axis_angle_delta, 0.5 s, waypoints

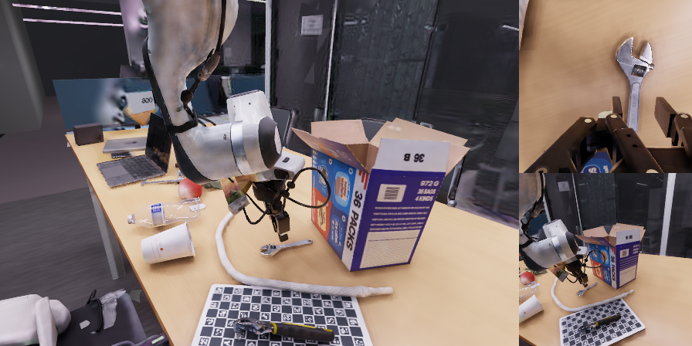R 537 235 56, 22 -7 -97, 33 94 1, 39. Camera 166 -208 454, 53 76 -38, 82 -57 0

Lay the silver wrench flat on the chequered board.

position: 0.8 0.2 -0.9; rotation: -0.70 -0.45 0.55 0.8; gripper: 4.0
